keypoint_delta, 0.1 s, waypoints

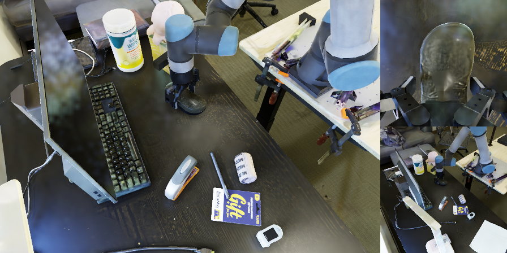R -34 688 592, 1 100 0, 65 0 76, 85. Camera 718, -1 82 57, 100 2 0

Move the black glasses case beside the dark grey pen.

R502502500527501530475501470
